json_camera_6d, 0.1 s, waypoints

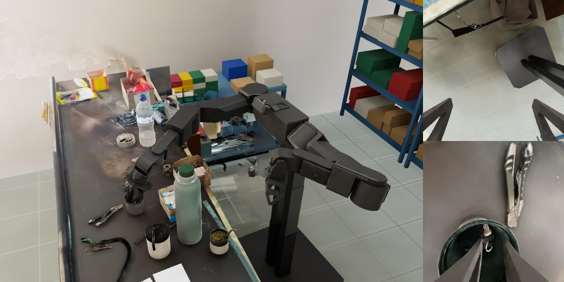R -321 230 1604, -42 83 37, -79 -53 29, 25. L 226 201 1531, -13 81 57, 10 -56 82, 99. Base. Camera 1156, 0 -83 -56
{"right": {"position": [-0.321, 0.230, 1.604], "rotation": [-0.437, 0.167, -0.884, -0.794, -0.533, 0.292], "gripper": 0.025}, "left": {"position": [0.226, 0.201, 1.531], "rotation": [-0.986, -0.165, 0.002, 0.095, -0.563, 0.821], "gripper": 0.099}, "base": [0.000, 0.000, 0.000]}

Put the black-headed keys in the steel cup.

{"right": {"position": [-0.320, 0.219, 1.597], "rotation": [-0.431, 0.163, -0.887, -0.796, -0.532, 0.289], "gripper": 0.025}, "left": {"position": [0.225, 0.201, 1.531], "rotation": [-0.988, -0.154, 0.007, 0.094, -0.564, 0.821], "gripper": 0.099}, "base": [0.000, 0.000, 0.000]}
